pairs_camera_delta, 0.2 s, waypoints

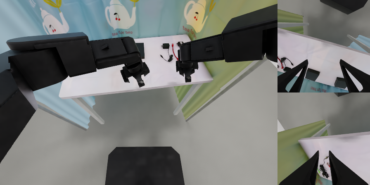R 273 -104 639, 34 43 83, -93 6 35, 26. L -12 -81 612, 11 37 92, -92 38 -4, 88. Base. Camera 587, -2 -51 -86

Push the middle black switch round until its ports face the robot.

R: position x=+0 y=+0 z=+0 rotation rx=+0.1 ry=+0.0 rz=-0.1 grip=-1 | L: position x=+0 y=+0 z=+0 rotation rx=+0.0 ry=+0.1 rz=+0.0 grip=-1 | base forward=+10 left=+3 turn_left=-0.2
